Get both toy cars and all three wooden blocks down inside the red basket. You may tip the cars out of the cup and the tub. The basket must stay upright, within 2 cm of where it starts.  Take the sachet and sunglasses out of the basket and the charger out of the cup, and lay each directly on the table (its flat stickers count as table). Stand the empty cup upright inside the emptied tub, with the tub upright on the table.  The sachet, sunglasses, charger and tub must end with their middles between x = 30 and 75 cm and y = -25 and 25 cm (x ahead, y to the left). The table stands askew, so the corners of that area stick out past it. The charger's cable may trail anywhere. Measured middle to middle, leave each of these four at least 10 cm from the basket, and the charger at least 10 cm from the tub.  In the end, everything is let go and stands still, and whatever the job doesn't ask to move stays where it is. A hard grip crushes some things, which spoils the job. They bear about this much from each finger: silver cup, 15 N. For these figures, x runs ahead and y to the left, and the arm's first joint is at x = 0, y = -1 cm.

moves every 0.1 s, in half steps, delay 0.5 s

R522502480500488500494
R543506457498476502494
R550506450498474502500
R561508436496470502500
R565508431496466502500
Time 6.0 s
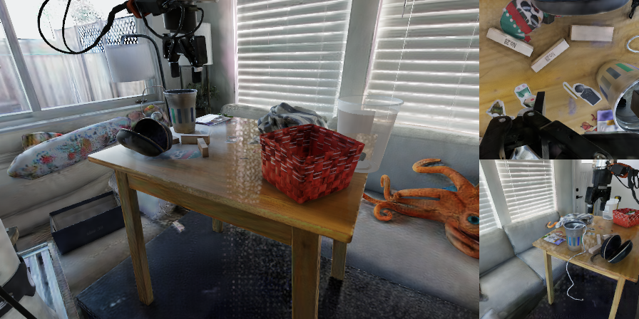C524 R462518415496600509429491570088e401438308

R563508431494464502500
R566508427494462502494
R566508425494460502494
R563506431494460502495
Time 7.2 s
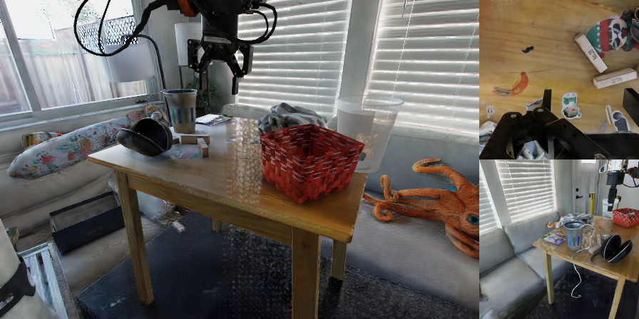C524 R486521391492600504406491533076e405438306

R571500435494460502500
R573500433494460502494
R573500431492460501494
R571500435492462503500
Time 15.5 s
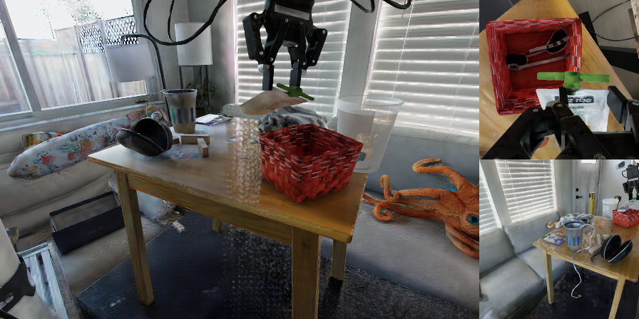C524 R512515351493598484407487464047e411438307

R454494523523552482490
R454494523523552482490
R454494523523550484490
R456494521523550484490
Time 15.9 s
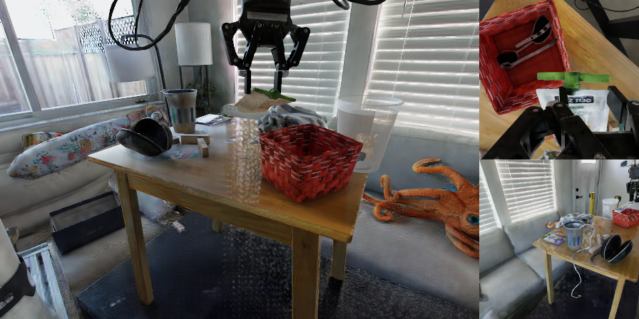C524 R505516355498600492401497488047e403438301

R456494521523550484490
R458504521523552482490
R458512521523552482490
R458532521523552482490
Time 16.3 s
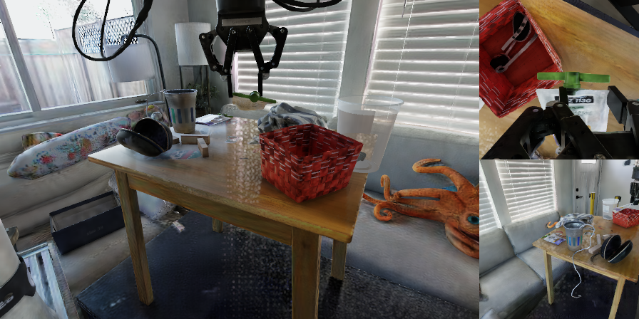C524 R498517358505600500401505514047e393440295

R458548519523550482490
R463564515521546484490
R467572514519542485490
R471572512517538487490
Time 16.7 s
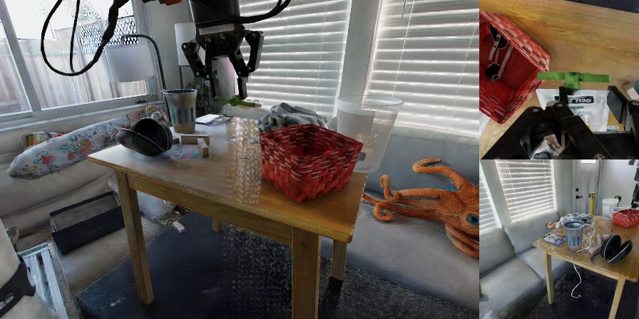C524 R492519362514599506408511539046e383443291

R481568511515530489490
R489558509513520493490
R497546510510514495490
R501532510510510497490
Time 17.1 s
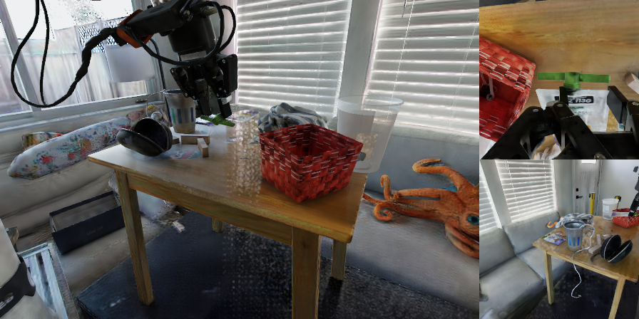C524 R485529364524597509422514561046e373447289

R507516513508508497490
R509510515506506498490
R511506517506502498490
R513506517
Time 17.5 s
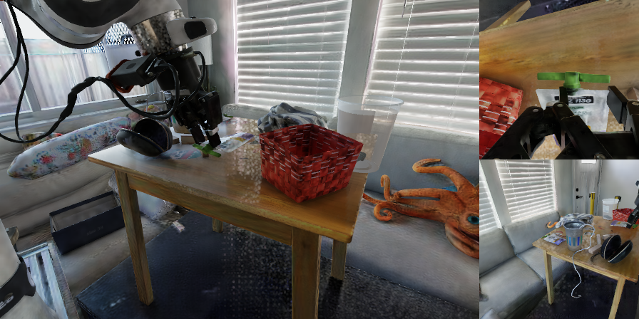C524 R481542365530595509432514572046e369449290

R513506517
R513506517
R513506517
R515506517
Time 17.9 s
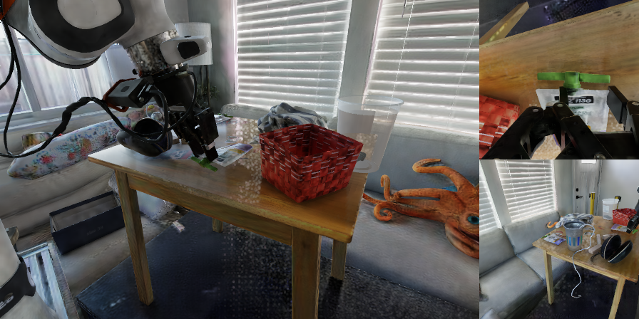C524 R480548364532594510435514574046e369449291

R515500517
R515494517
R513492517
R513492515504502502514
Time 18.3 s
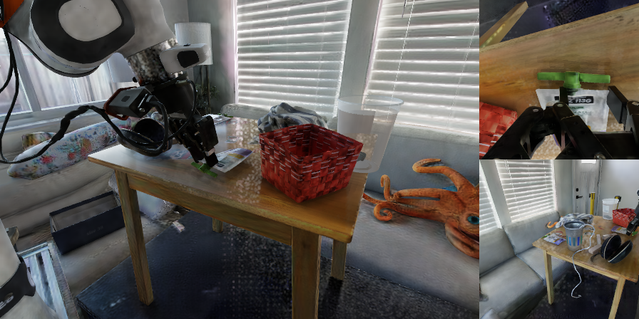C524 R479551364532594510435514574046e370448291

R511492515502502502514
R509492513502500502514
R507492511500500500505
R506494506
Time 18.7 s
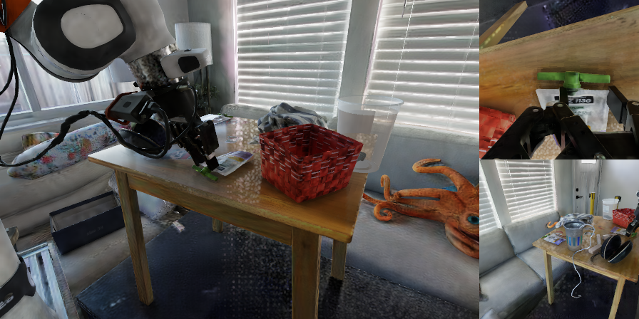C524 R480553364532594511435514574046e371447292

R502496500
hold
R498498496
R498498498
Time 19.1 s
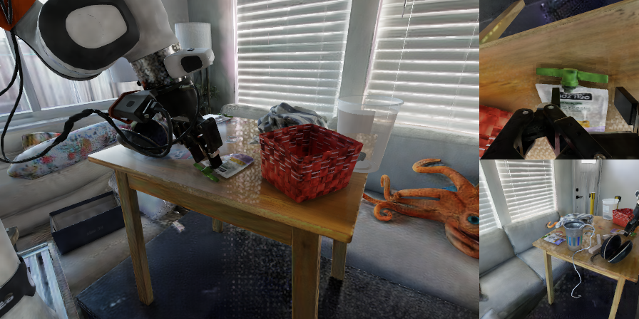C524 R481552366532594511435513575060e372446294

R498498498
R498498498
R498498496
R498498496
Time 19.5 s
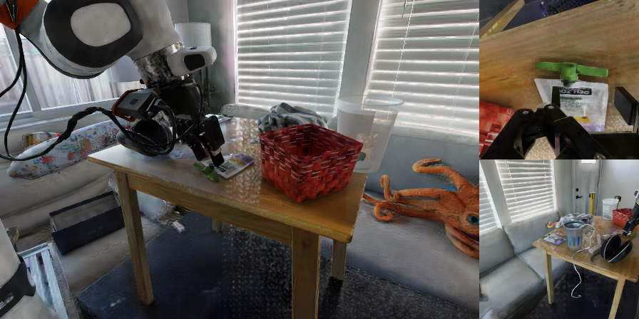C524 R482552367532594511435513575060e373446294

R498498496
R498498496
R498498496
R498500496
R496502496
R496502496
R496502496
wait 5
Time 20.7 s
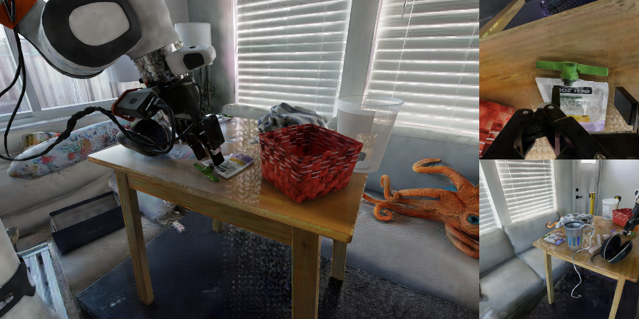C524 R481551367532594512435513575060e373446294

hold
R502468500
R504434500
R528398496498500504500
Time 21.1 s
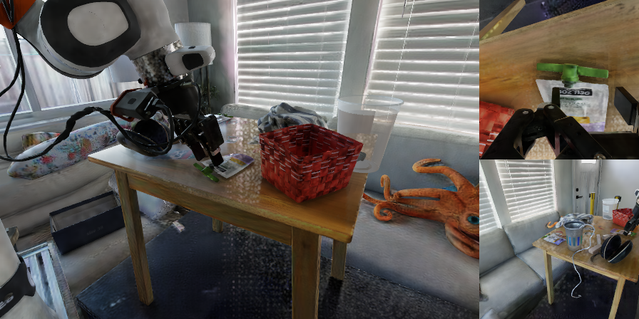C524 R481551366532594511436513575060e372446294

R551376492497500508500
R582380480493500512500
R608396474489500515500
R619436471487502517490
R624472477487502519490
R622498481487502519493
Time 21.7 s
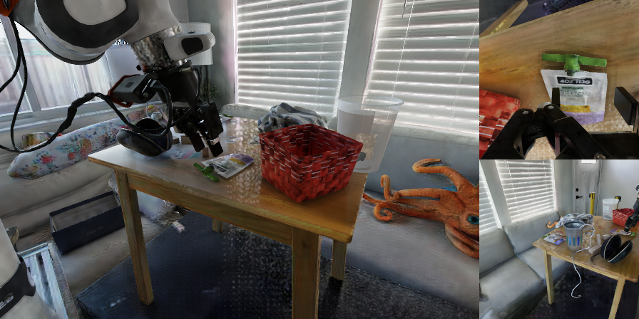C524 R482544366531594510435513575060e370448292

R622510483485500519500
R622510483485500519500
R620508483485500519500
R620506481487502517494
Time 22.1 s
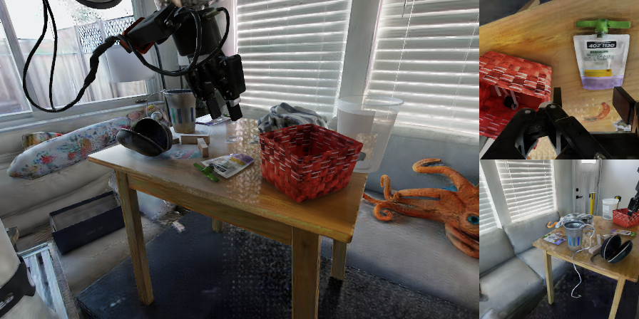C524 R493527361527596507435513575054e373446295

R622506479487502517494
R620506479487502517495
R608524482487502515500
R593540487487500511500
